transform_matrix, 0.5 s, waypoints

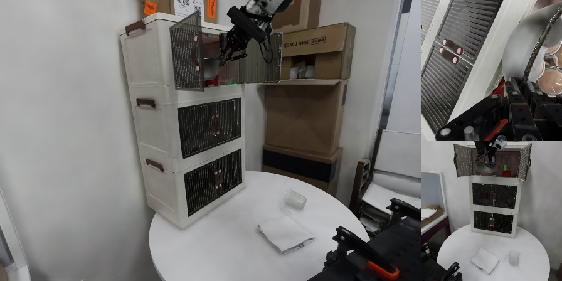R 733 53 669, 56 38 -74, 46 60 66, 9. Camera 22 472 612, 86 -43 -29, -46 -88 -5
matrix: -0.689 0.457 0.563 0.733 0.706 0.598 0.378 0.053 -0.164 0.658 -0.735 0.669; gripper: 0.009

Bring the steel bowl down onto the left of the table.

matrix: -0.772 0.378 0.511 0.605 0.613 0.656 0.441 -0.002 -0.169 0.653 -0.738 0.635; gripper: 0.000
